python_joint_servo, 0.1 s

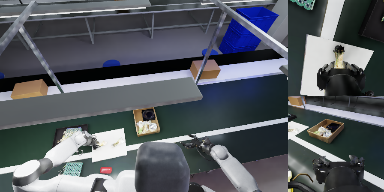R joints -151 13 95 117 59 -13 -27, 407 -295 141, 55 54 -64, 70 -71 1, 87. L joints 96 8 -33 -104 139 -24 -36, 373 407 19, 21 -20 -96, 86 50 8, 30. Camera -71 15 1257, 63 2 -78, 4 -100 1
right.servo_j([-2.630, 0.226, 1.666, 2.038, 1.031, -0.230, -0.470])
right.gripper.move(0.087)
left.servo_j([1.674, 0.133, -0.578, -1.813, 2.423, -0.422, -0.624])
left.gripper.move(0.030)

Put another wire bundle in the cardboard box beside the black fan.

left.servo_j([1.709, 0.141, -0.600, -1.809, 2.414, -0.413, -0.612])
left.gripper.move(0.000)
